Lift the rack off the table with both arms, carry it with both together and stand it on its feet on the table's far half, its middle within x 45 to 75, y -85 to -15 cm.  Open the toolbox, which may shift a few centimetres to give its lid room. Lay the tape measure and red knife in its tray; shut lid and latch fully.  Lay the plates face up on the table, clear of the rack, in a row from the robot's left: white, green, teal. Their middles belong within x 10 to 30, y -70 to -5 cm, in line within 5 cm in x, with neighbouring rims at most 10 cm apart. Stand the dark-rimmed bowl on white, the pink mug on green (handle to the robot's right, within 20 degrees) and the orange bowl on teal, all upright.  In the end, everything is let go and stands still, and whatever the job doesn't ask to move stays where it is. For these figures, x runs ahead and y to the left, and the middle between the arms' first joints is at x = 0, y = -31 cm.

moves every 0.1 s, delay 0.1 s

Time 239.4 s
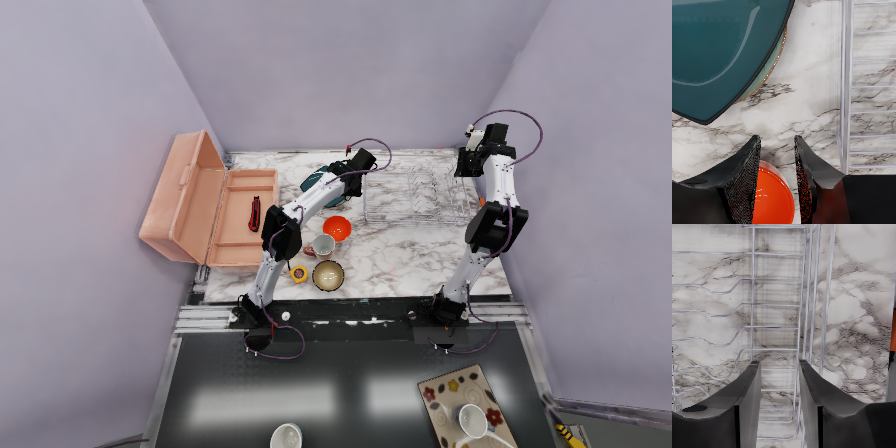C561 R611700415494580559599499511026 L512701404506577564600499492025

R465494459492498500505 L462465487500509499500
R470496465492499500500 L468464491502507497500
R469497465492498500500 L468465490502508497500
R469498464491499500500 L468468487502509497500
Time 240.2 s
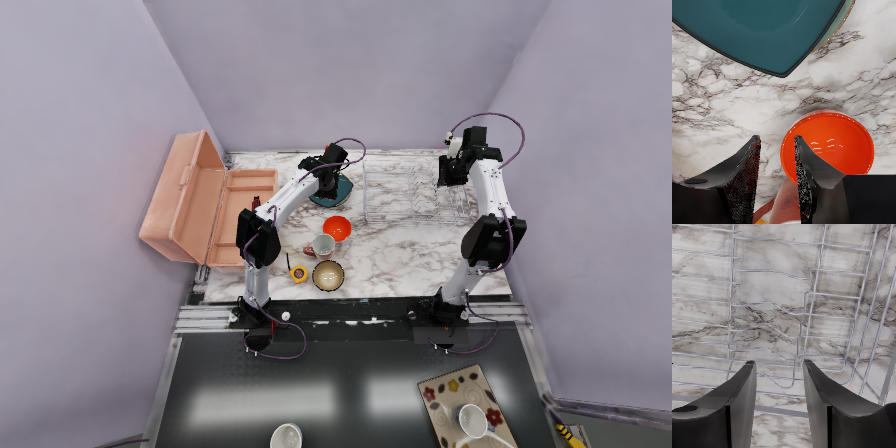C561 R592697399489587549598502519032 L491698396506584554598503483025

R463501463488498500500 L465477479499510499500
R468502467489498500500 L471477483501508498500
R468502466489498500500 L471477482501508498500
R469501465488499500500 L472479479501509498500
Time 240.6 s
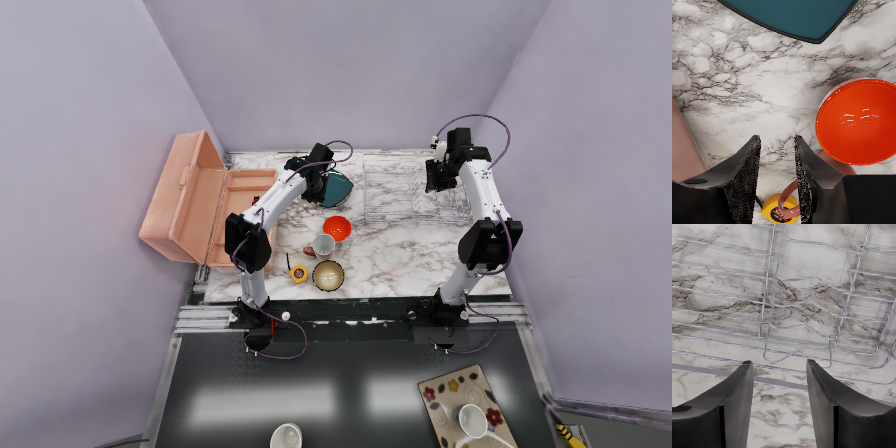C561 R579697392486590540597505524036 L480697390506588547597505478025

R464499463488498500500 L468481476499510498500
R470497467490498500500 L473481480500509498500
R469495468490498500506 L474481479500509498500
R470494470490499500506 L475484476500510498500
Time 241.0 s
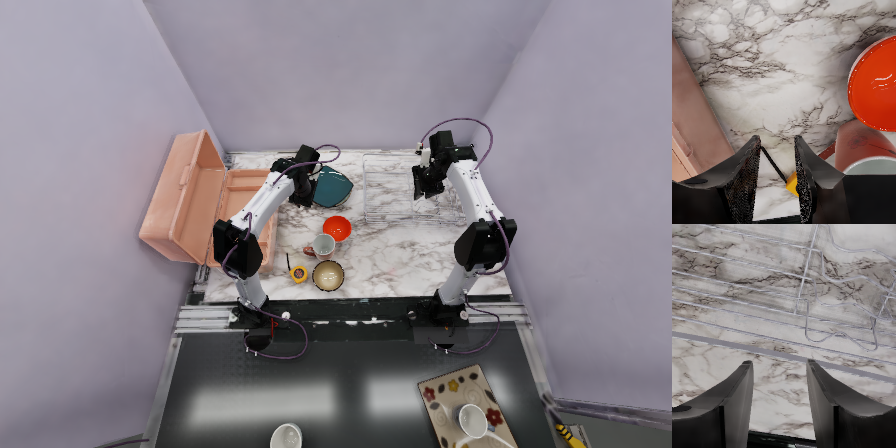C561 R568698384484594530596508528038 L471697384507591541596505473025

R465493469489498500500 L471486471499510499500
R470494473491499500500 L476485476500508498500
R468498475489498499500 L481483480501508497500
R468503477487499499500 L486485483502508497500
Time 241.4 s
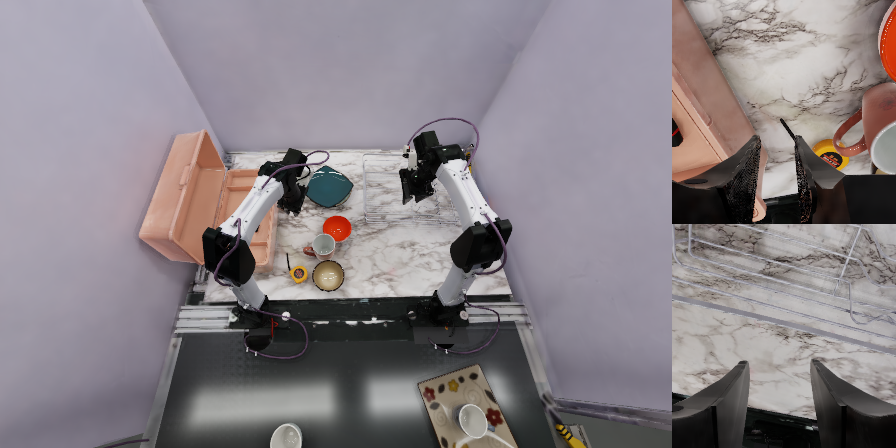C561 R557695378482595524594510531042 L463697376507594535594505467025

R462504479486498499500 L485488481501508497500
R469506480487498498500 L488488484502506497500
R468508482487498498500 L493486490503505497500
R468508485488499499500 L499487496505504496500
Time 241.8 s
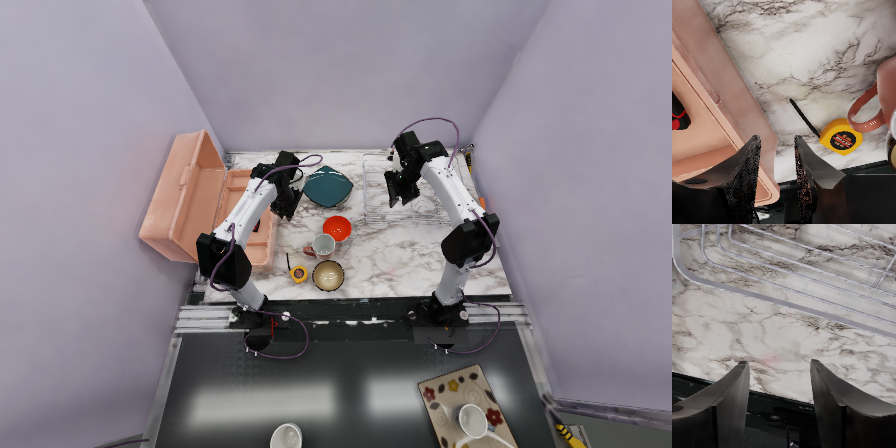C561 R546696375481597515593513534042 L459697372507595530593505464025

R461509488488498500500 L501488498505504496500
R469509488489499500500 L502488500506503496500
R470516488488499499500 L502487500506503496500
R473521488488499499500 L501488500506502496500
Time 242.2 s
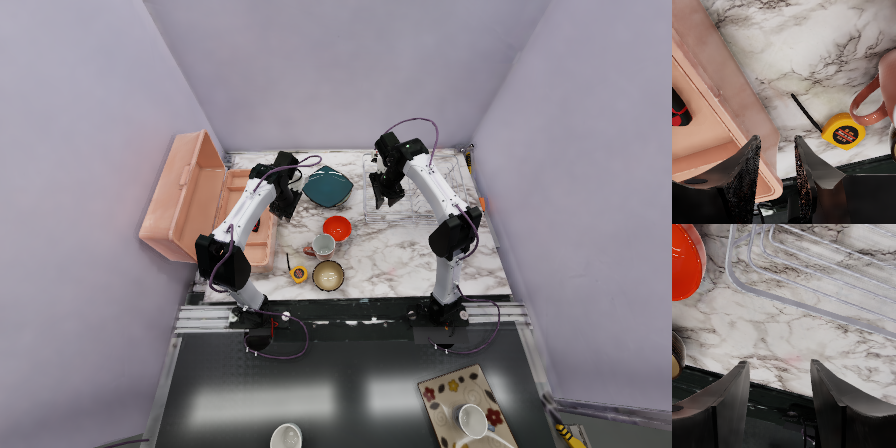C561 R535697375480598510592515536042 L459696371508595530592504462025

R468525490488499499500 L501491502505501497500
R473523491490499499500 L501497503503500498500
R472525491490498499500 L502501505
R475525492491499499500 L502503505
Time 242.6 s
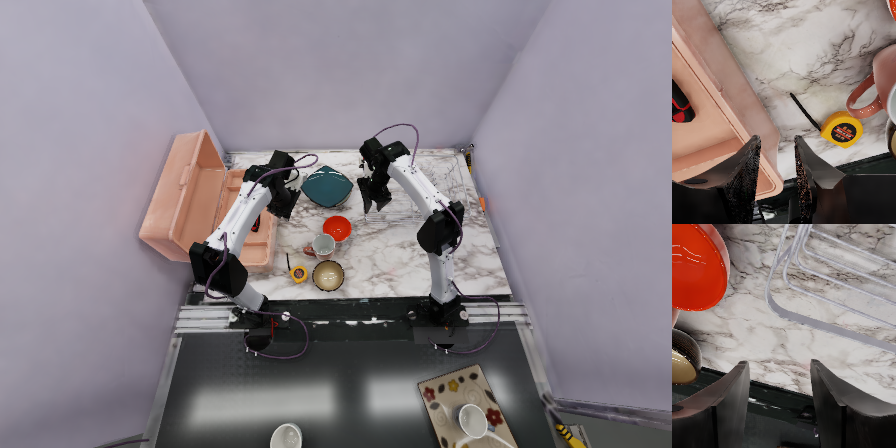C561 R525705374481598501591518537042 L459693370511593534592503461025

R476524494492499499500 L501502504
R478524493492499499500 L501502503
R483519493494499499500 L500503502
R487514495495500500500 L500503501
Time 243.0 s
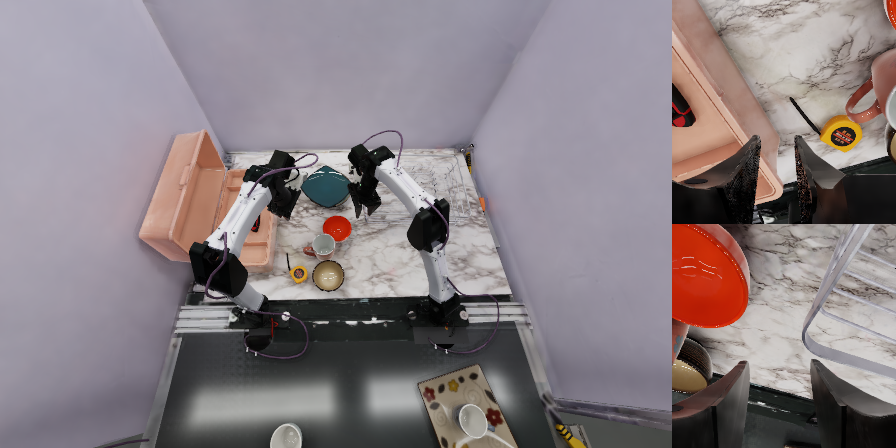C561 R519712373482598495591519537042 L459693371512593535592503461025

R489511496497500500500 L500503501
R490510497497500500500 L500503500
R490512496497500500500 L500502500
R491511495496500500500
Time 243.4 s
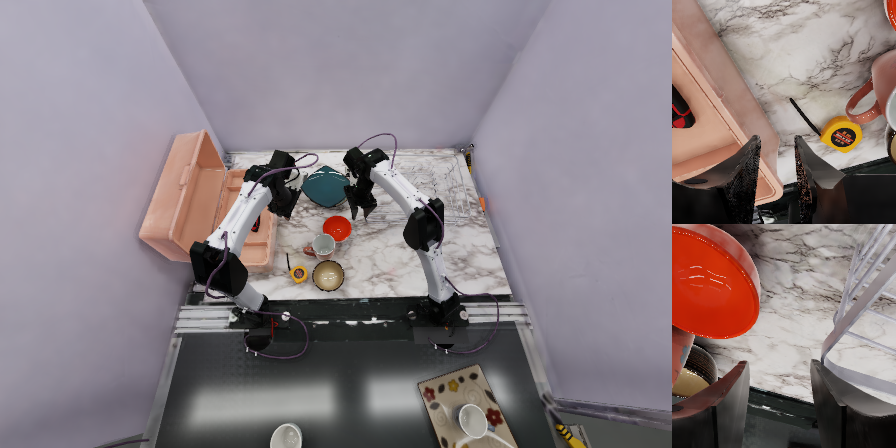C561 R516714373481598494591520537042 L459693371512593535592503461025

R491511495496500500500
R492511495496500499500
R492510495497499499500
R494508495497499499500
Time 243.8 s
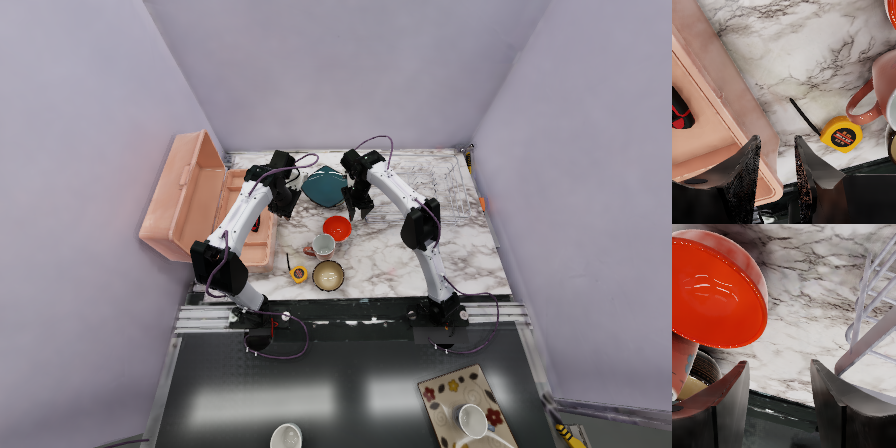C561 R514717373481598493591520537042 L460693371511593534592503461025

R496505495
R498503496
R500503495
R500503494497500499500
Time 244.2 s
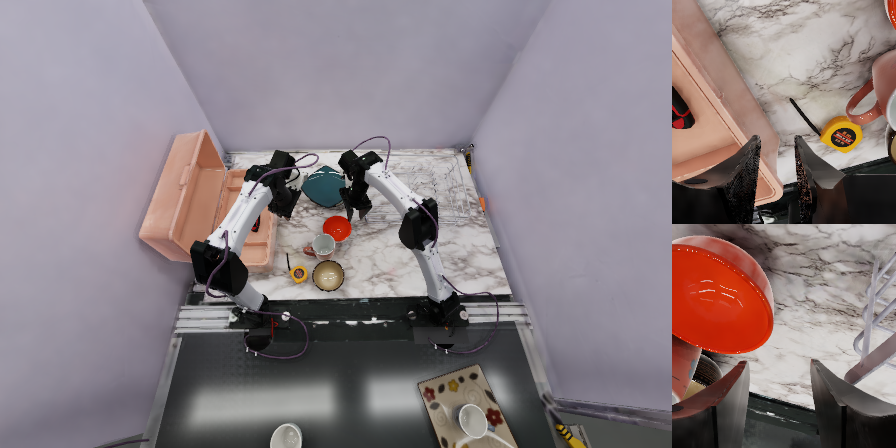C561 R513717373481598494590520538042 L460693371511593534592503461025

R501504494497500499500
R501504494497500499500
R501504494497500499500
R501504494497500499500
R502504495497500499500
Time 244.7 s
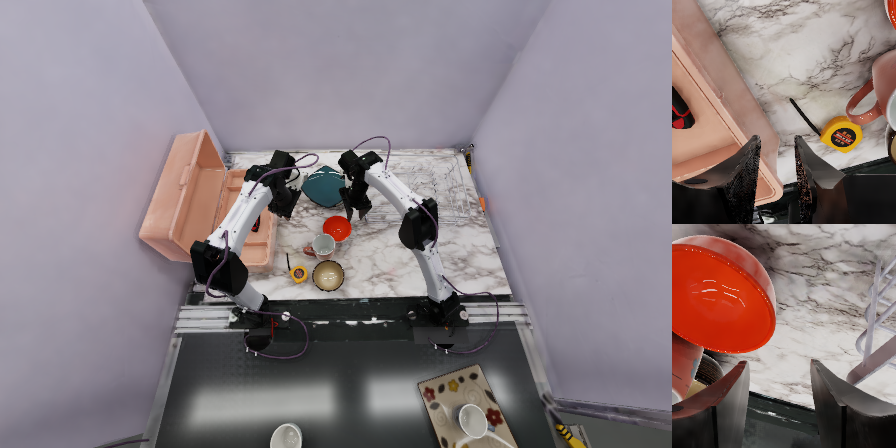C561 R512717373480598493590521537042 L460693371511593534592503461025

R502504495
R502503497
R502502499
hold
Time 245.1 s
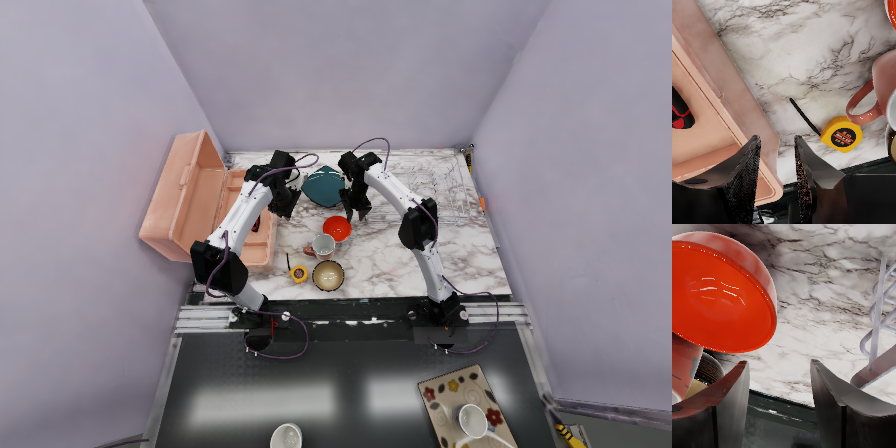C561 R513718372481598491590521537042 L460693371511593534592503461025

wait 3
R500494501502496501500 L490499502501497503500
R498490503503491503500 L479498504502494506500
R496484506506485505500 L465497506503490510500
R494479509508480508500 L455496507503487512500
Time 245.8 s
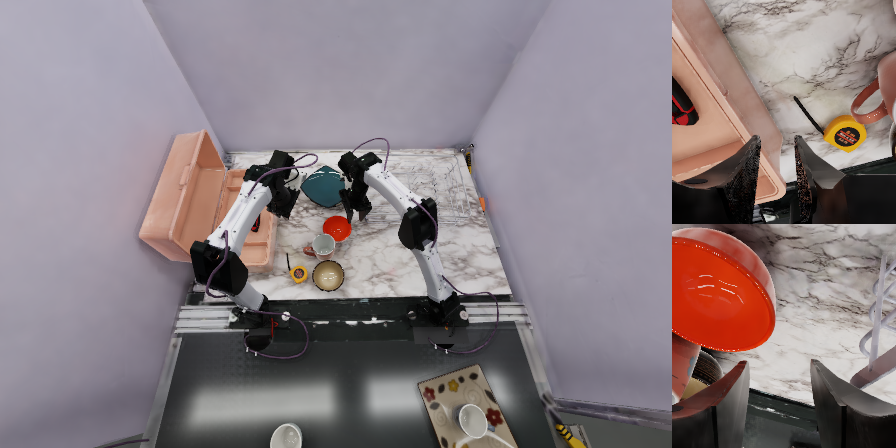C561 R513718372481598490589522541042 L456693372507593535593507465025

R494480509508483507500 L462496505503489511500
R493482508509481508500 L461495505503489512500
R494485508509480508500 L461494505504489512500
R494488507508482507500 L466494505503490510500
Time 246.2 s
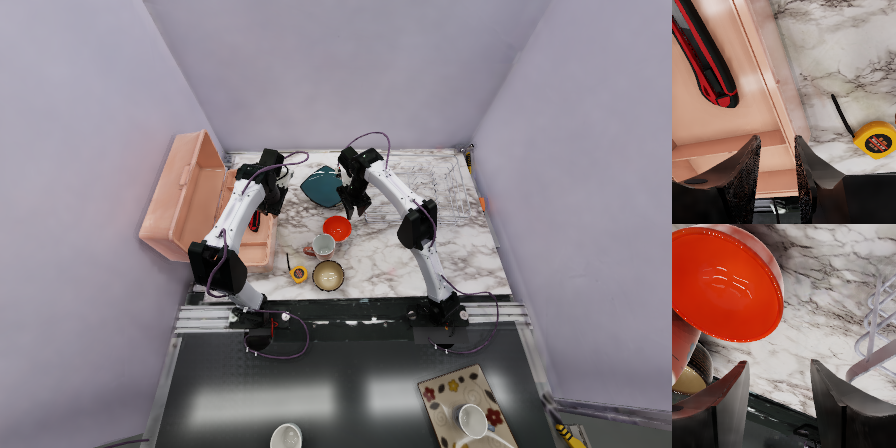C561 R512714374476597492581524553042 L445693373494593537595516474025

R492487509510480509500 L467494505503491510500
R490487511511478510500 L471495505503492509500
R491487511510482509500 L479495504503494507500
R489488513512480510500 L485496504503496505500
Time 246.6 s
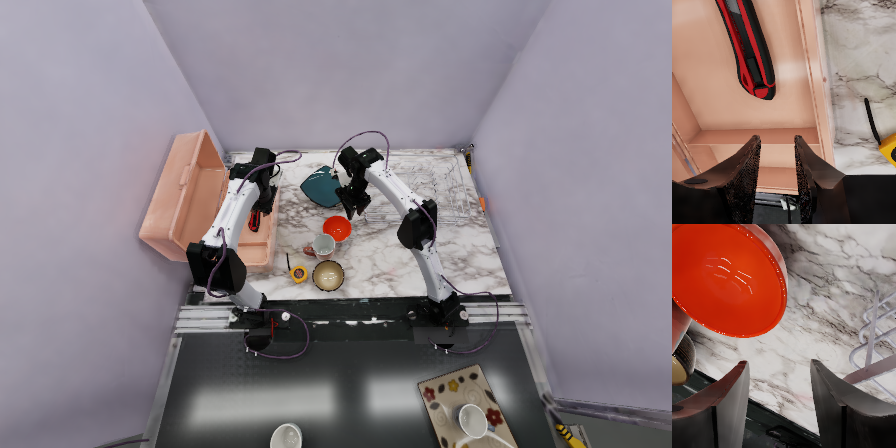C561 R512714374474596491571526566042 L436693374483591537595524483025

R487489515513478511500 L492497504502498503500
R485492517514474513500 L496498503502499502500
R485495517513473513500 L497498503
R487495515511478511500 L497498503
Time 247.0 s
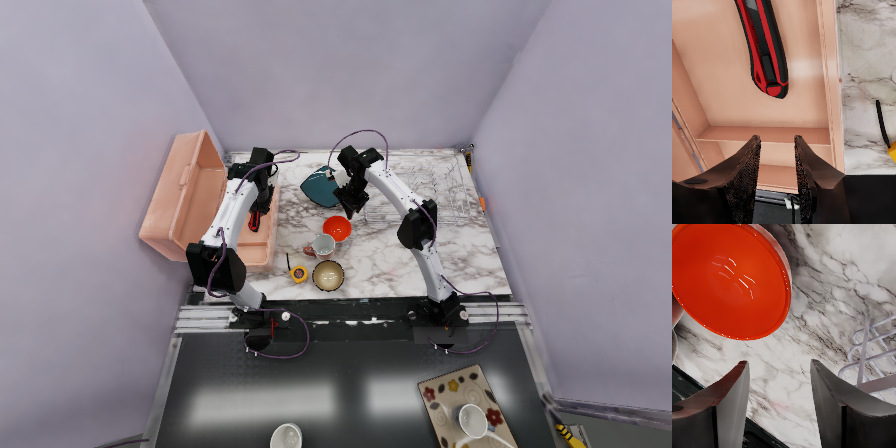C561 R511714376469594490553526581042 L434692374480591537595527485025

R489498514510481510500 L497498503
R489500514510483510500 L498498503
R489502514510484510500 L499498503
R490502512509486509500 L500498503
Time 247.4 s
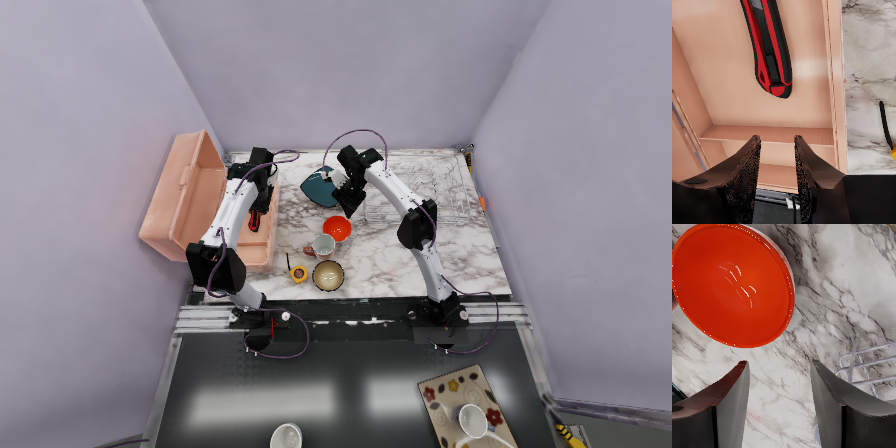C561 R510715377465593489540525588042 L433692375479590537595528486025

R490497513510486509500 L501499503
R490494514510486510500 L500499502
R491492513510488509500
R492492511508491508500
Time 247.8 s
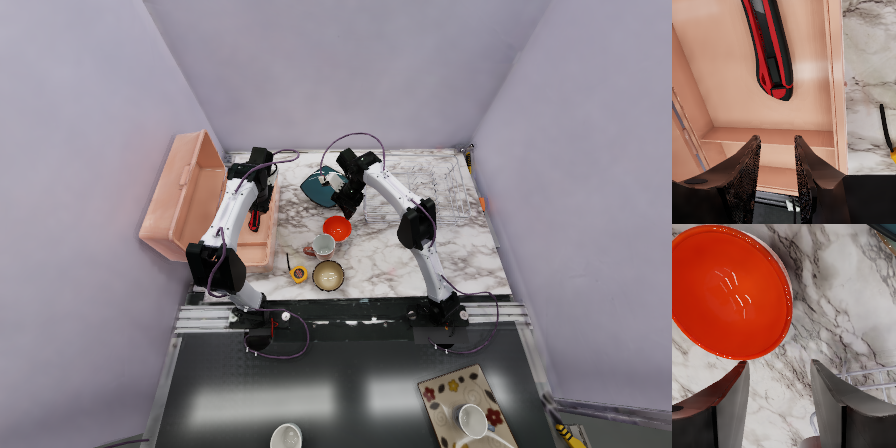C561 R509719378463592488528524593042 L433692375479590538595528486025

R494491509507495506500
R494488509506497506500
R494488508506497506500
R495487508505498506500
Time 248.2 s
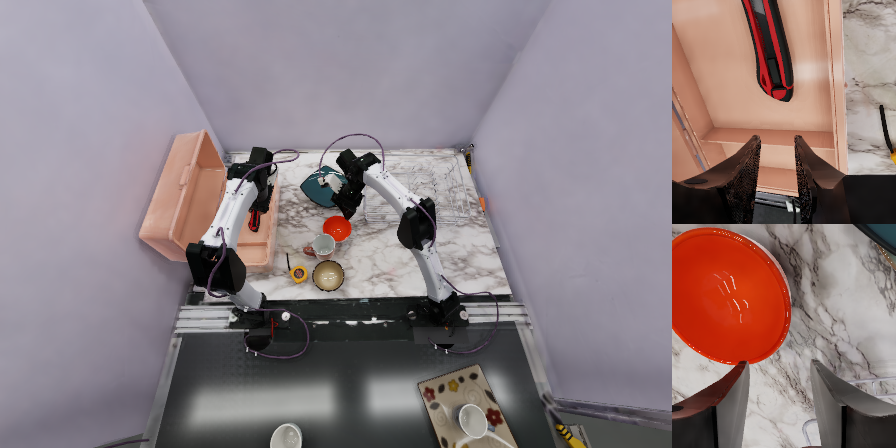C561 R508720378462592488524523594042 L433692375479590538595528486025

R495488507505498505500
R497488506504499504500
R499489504503500503500
R500489504503500502500
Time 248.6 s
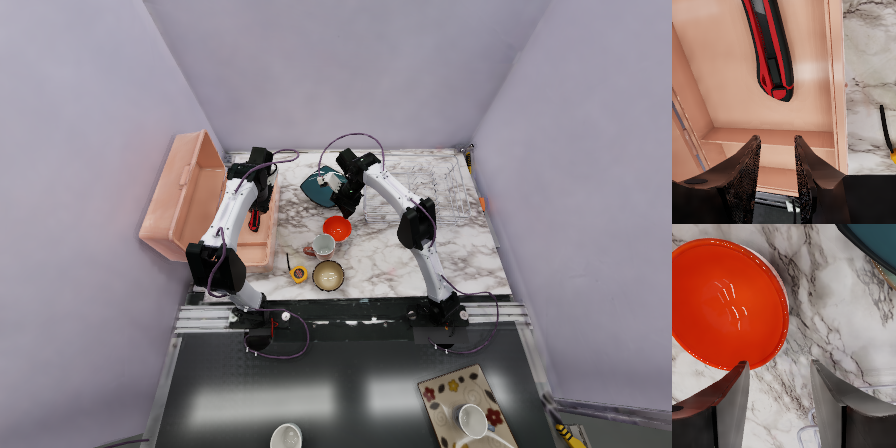C561 R507719380459591489521521595042 L433692375479590538595528486025

R501490503
R501492502
R500495501
R500498501
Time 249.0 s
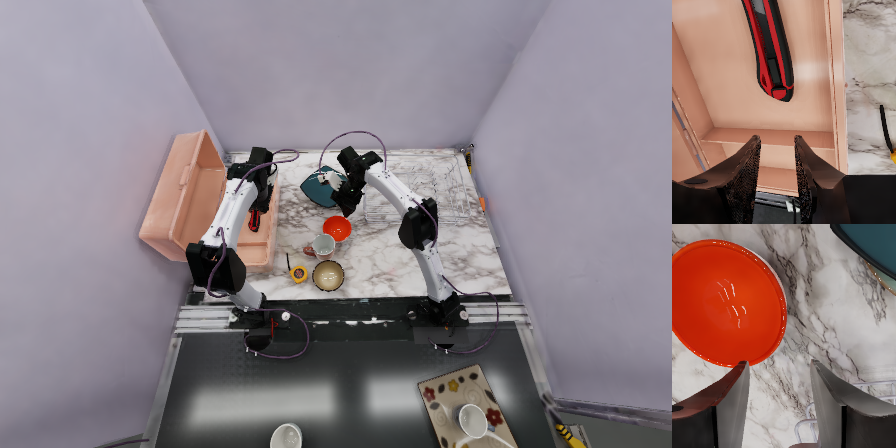C561 R507717380458590490521520596042 L433692375479590538595528486025

hold
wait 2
R490510503
R483517505
R482520505
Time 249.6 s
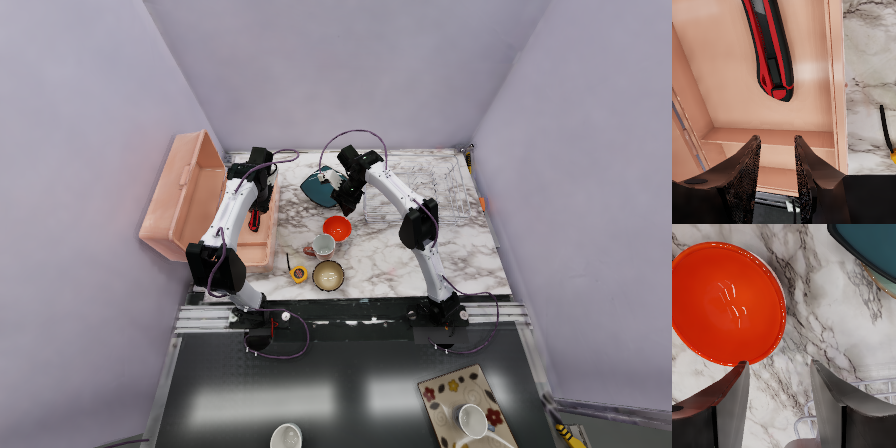C561 R506716381457590492520518596042 L433692375479590538595528486025

R485533502497501498500
R488544496495501496500
R489546493494501496500
R491544492494501495500
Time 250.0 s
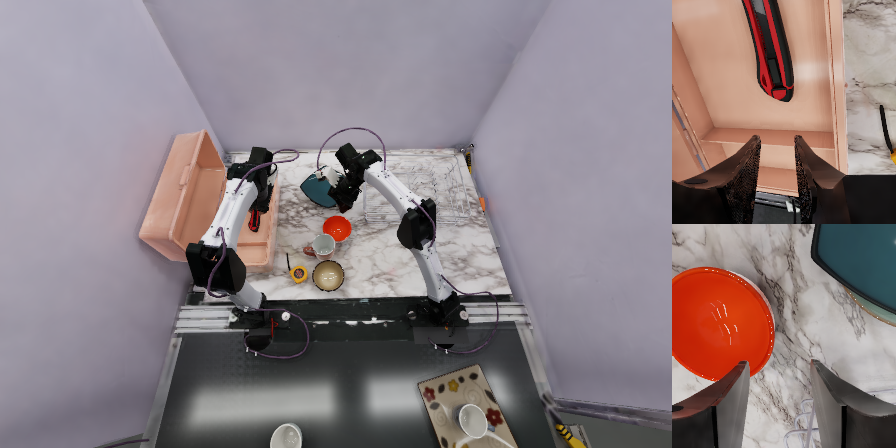C561 R503718384455589495520516597042 L433692375479590538595528487025

R493538493495501496500
R494536493496501496500
R496538491495501495500
R497535490495501496500
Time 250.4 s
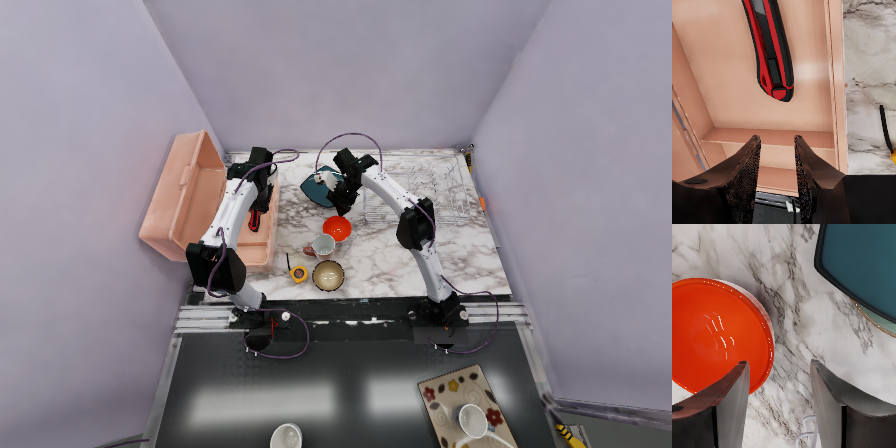C561 R502722383455589494521517596042 L433692375479590538595528487025

R496531491496500496500
R497530492496500496500
R497524492497500497500
R498523492497500496500
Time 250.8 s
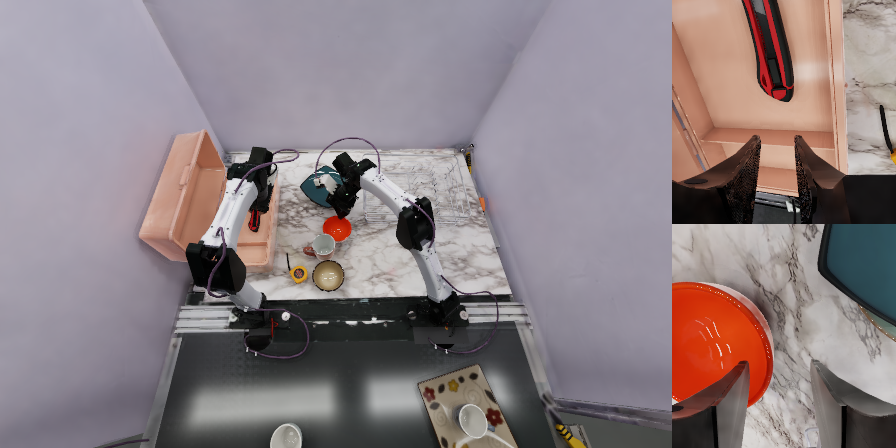C561 R501726383455589494521517596042 L433692375479590538595528487025

R499522490496500496500
R499518491496500496500
R499518491496500496460
R499518491496500496460
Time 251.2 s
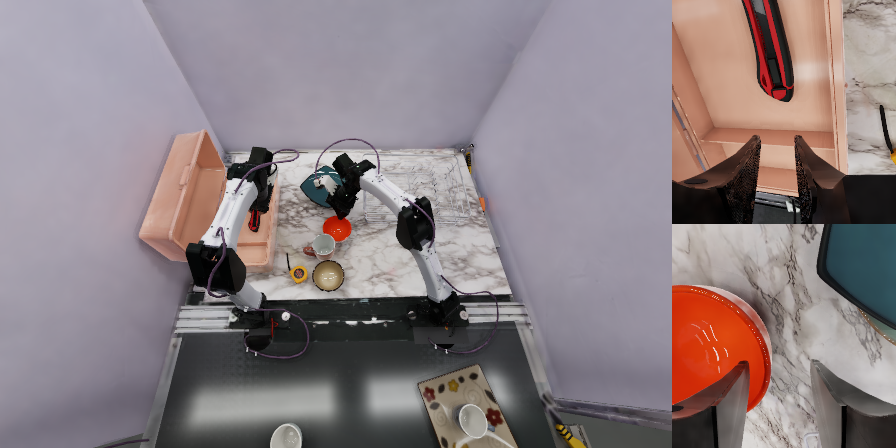C561 R501727383455589494520517596029 L433692375479590538595528487025

R499517492496501496471
R501517493497501496500
R501517493497501496500
R501517493497500497500
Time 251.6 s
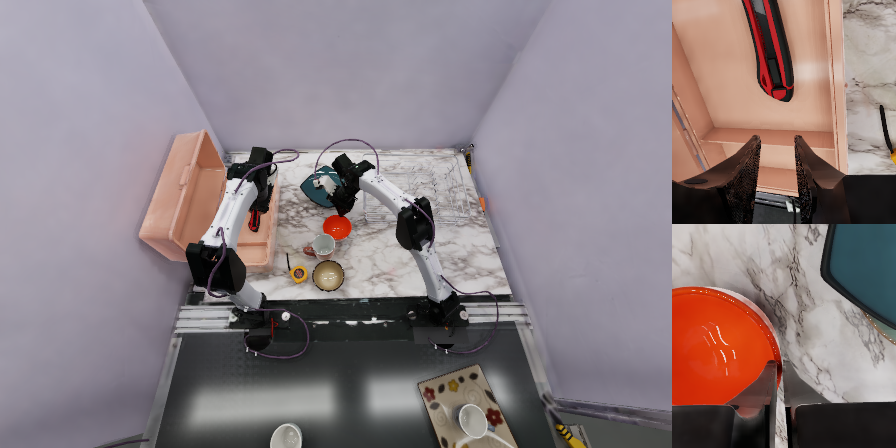C561 R501727383455589494521517596004 L433692375479590538595528487025

R501516494497500496497
R501516494497499496497
R501516494497499496497
R501516494497499496497
